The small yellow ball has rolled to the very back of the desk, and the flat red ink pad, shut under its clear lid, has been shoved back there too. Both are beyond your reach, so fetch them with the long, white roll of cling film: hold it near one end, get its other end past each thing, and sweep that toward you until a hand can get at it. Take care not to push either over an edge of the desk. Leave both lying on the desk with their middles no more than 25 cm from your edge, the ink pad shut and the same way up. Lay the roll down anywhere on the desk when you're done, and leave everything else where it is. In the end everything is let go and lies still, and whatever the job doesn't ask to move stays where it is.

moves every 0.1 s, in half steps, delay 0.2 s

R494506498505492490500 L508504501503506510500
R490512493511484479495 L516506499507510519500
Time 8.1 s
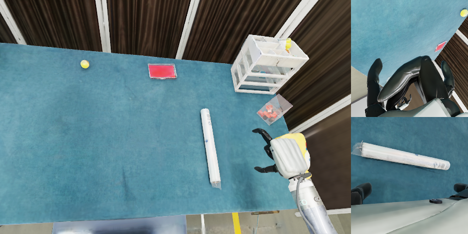C560 R590640303454583533485456589105e611567227 L399641297563565543490453587102e375571219

R481520489516476471492 L528510498510516527500
R477524486518472465500 L532512498514520533500
R475524486519470463500 L538514499516522537493
R475524488518470465500 L540516499517524541493
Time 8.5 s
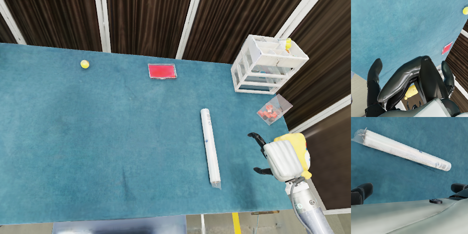C560 R588643301468587536462453580099e611572227 L403643296553574542509446584102e376576219

R475524488518470465494 L542516497517526541495
R475524486519470463494 L542516497517526543500
R475524486519470463495 L542516499515526543500
R475524486516470465500 L542516499515526541500
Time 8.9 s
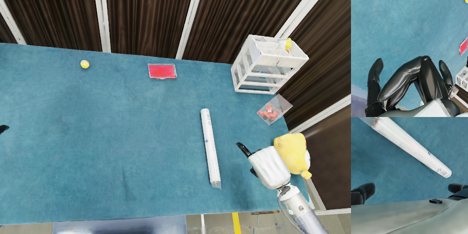C560 R584648299484588544434458562092e609578229 L410646296534583544541444572095e378582222

R475524486516470465500 L542518497517526543493
R477524488519470463500 L544518497517526543493
R475526486519470463494 L544518497515526543495
R475528486518470465494 L540518497515526543500
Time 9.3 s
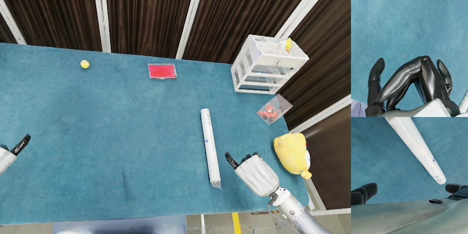C560 R579653296499584554413473540089e608582231 L419649296515585551570455556088e379585225

R477530486516472465495 L540518497515526543495
R477530486517472463500 L542518497515524543500
R477532486517470463500 L542518497515524543500
R479534487517470463500 L542518495515526541500
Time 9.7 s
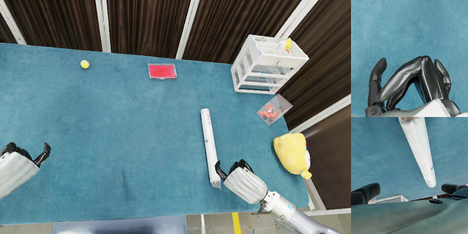C560 R575659294508574567402494518080e607584234 L427652295496580560590476537082e380585229

R479536487516472465495 L540518497515526543494
R479536487514474467495 L540516497515526543494
R485528491510482477500 L536514496511522539500
R490518493505488486500 L532514496512520535500
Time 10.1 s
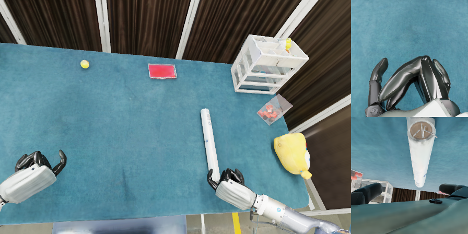C560 R571666291512562578402520499074e606584237 L435655295484568571598504518076e381583233

R496508496502494494500 L522510499506514522500
R496504498 L514506501503508512500
L506500502504504506500
hold
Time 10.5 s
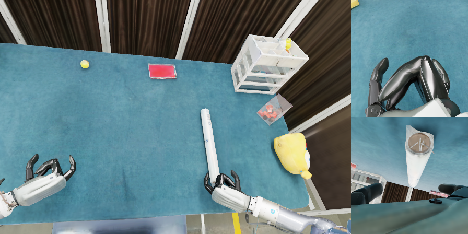C560 R570668291511559580403526495074e605583238 L440658294480561577597521509076e381582236

hold
hold
R502526500500500496500
R504550500500498494500
R502560498
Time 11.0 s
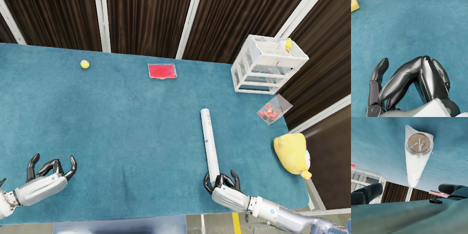C560 R570670291512559580404527495074e604587238 L440658294480560577597522508076e381581236

R502558496500498498500
R498544496
R496532496
R498516496500502500460
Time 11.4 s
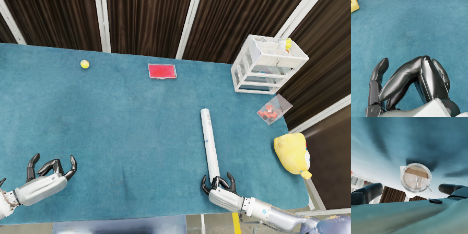C560 R571682291512558580405530493074e599597237 L440657295480560577597522508076e381581236

R498508496498502500460
R504502498498502500460
R504500498500500500470
R504500498500500500470
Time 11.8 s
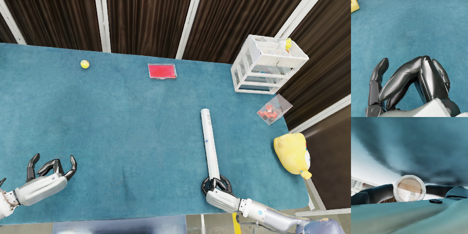C560 R570683291512558580405529494035e596601236 L440657295480560577597522508076e381581236

R502502498500500500470
hold
hold
hold
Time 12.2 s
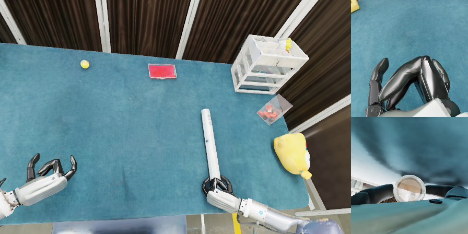C560 R571683291512558581405529493035e596602236 L440657295480560577597522508076e381581236

hold
R489472511496502506490
R480444525491504511490
R464418556487506519490
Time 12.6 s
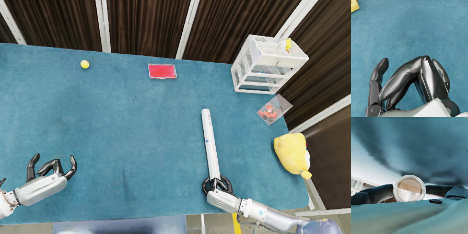C560 R569682290512560579404527494035e597598238 L440657295480560577597522508076e381581236

R451410579484510527490
R438412592484512533490
R435420594482514535490
R431424598484516535490
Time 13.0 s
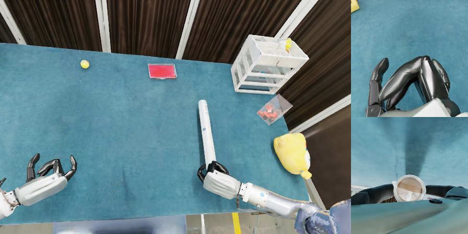C560 R560667303505573568400508499035e601585246 L440657295480560577597522508076e381581236

R429424597483518537490
R427426597481520537490
R429426597483520537490
R429428599485522537490
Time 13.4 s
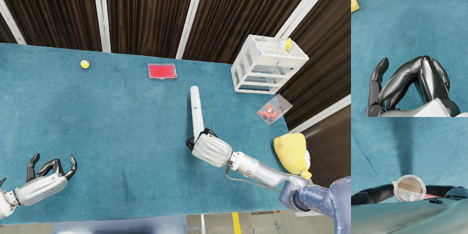C560 R546653321492583555403482513035e597580255 L440657295480560577597522508076e381581236

R427432597483524537490
R423434595481526539490
R425434597483530539490
R425436595483530539490
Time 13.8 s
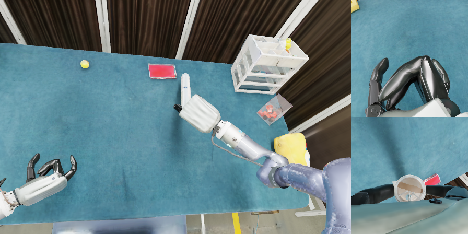C560 R532640341479586546415461535035e591578262 L440657295480560577597522508076e381581236

R424440593483530537490
R424444593483532537490
R422446591481534537490
R430456585484534535490
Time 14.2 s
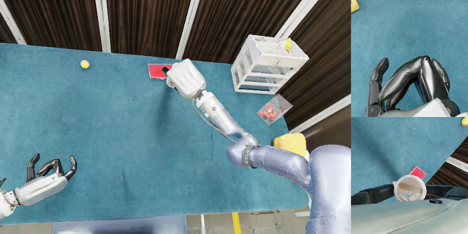C560 R518630361467585541438447558035e582580269 L440657295480560577597522508076e381581236

R434462580486530535490
R450482559488522525490
R461490539493516518490
R481496521497508508490
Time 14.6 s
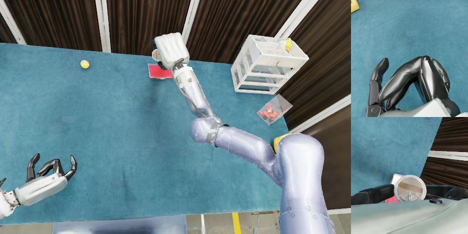C560 R507624375459582540462444574035e571584274 L440657295480560577597522508076e381581236

R489492507
R498492504
R498492502
R498492502
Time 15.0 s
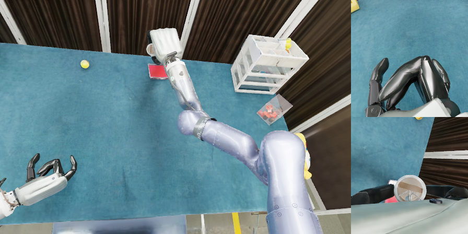C560 R504624379457581540468445577035e564586276 L440657295480560577597522508076e381581236

R498492502
R498494502
R500496502
hold
hold
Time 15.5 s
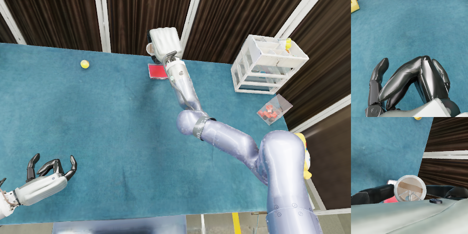C560 R504624379457581541469444577035e563586276 L440657295480560577597522508076e381581236

hold
R497512512
R496526524
R495536518
R495534512498498498490
R505518490498498500490
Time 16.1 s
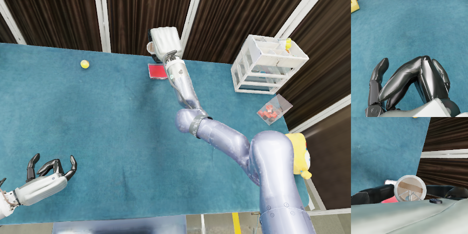C560 R504626383456580541470444577035e560587276 L440657295480560577597522508076e381581236

R512506471500498500490
R527500452500498506490
R540500441499498508490
R543500435497496508490
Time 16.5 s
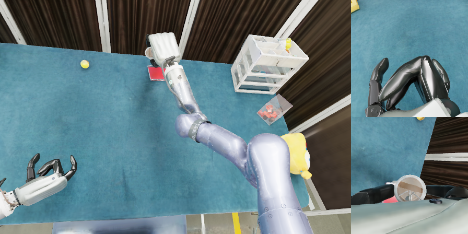C560 R504629377454579540468443576035e564589274 L440657295480560577597522508076e381581236

R543502433498496506490
R541502433500496506490
R541504433500496506490
R539504432498496504490
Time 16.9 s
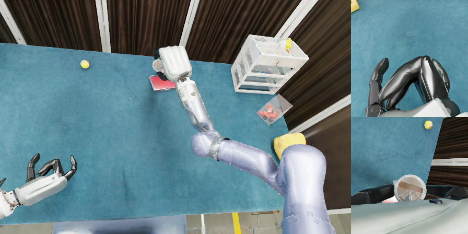C560 R511628363448577538469442575035e578588268 L440657295480560577597522508076e381581236

R539504434498496504490
R531504450
R525504464500500502490
R511504481
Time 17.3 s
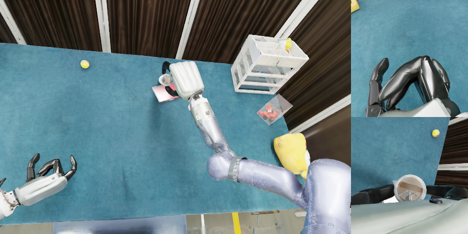C560 R517628351444575536468441575035e588587262 L440657295480560577597522508076e381581236

R506504494
R504504498
R504504498
R504504498
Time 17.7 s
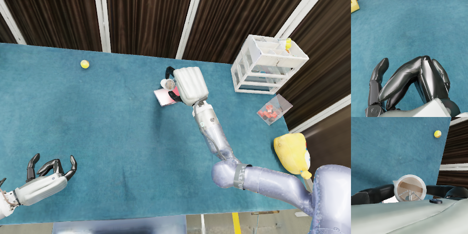C560 R518628348444574536469441574035e590587260 L440657295480560577597522508076e381581236

R504504498
hold
hold
hold
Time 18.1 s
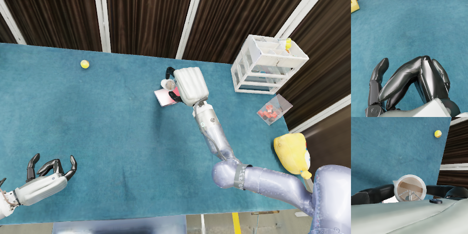C560 R519628348444575536469441574035e591587260 L440657295480560577597522508076e381581236

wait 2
R512498505
R523496512
R539498489500500500490
R547498459500496502490
R552502443500496504490
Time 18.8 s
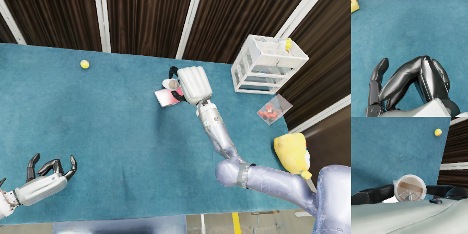C560 R523628348443574535469441575035e593585258 L440657295480560577597522508075e381581236

R554500442500496504490
R550500439500496506490
R552500439502496504490
R548500437502496504490
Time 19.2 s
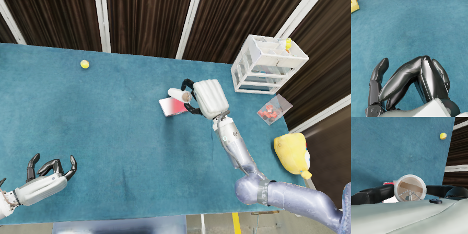C560 R534628336438572532469440574035e601581249 L440657295480560577597522508075e381581236

R548500437500496504490
R544500439500496504490
R542502443502496504490
R529502456
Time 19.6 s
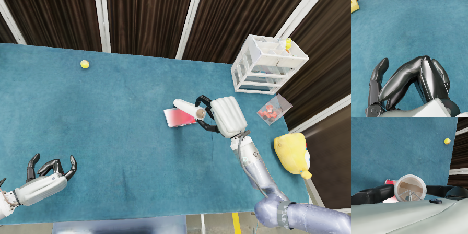C560 R543628323435569530469439573035e606578241 L440657295480560577597522508075e381581236

R522502469500498502490
R511498487
R504500498
hold
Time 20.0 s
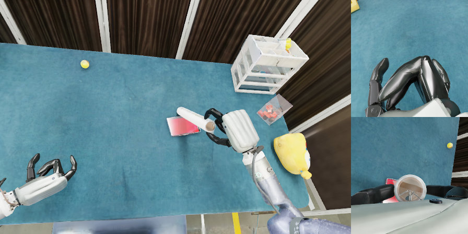C560 R548628316432568529469439573035e608577236 L440657295480560577597522508075e381581236

hold
R512498477500498502490
R521498455500496504490
R532502442500496504490
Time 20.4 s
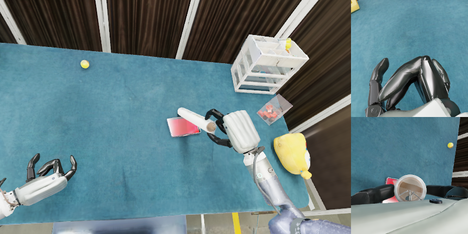C560 R548628314431567528469438573035e608576235 L440657295480560577597522508075e381581236

R534502438502496504490
R536504438502496504490
R534504438500496506490
R534502438500496506490
